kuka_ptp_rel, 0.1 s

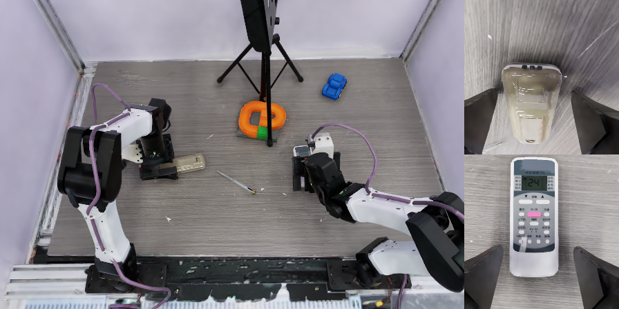R joints 33 73 20 12 23 17, 276 -191 35, 79 5 -61, 8 -100 3, 76. L joints -12 109 69 -53 -4 -116, 323 217 15, -4 8 -100, 97 24 -2, 79. Camera -177 12 958, 49 2 -87, -1 -100 -3

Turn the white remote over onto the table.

R: PTP_REL {A1 0.14, A2 0.66, A3 -0.47, A4 1.35, A5 0.22, A6 -0.05}
R: GRIP(76.0)
L: GRIP(79.6)
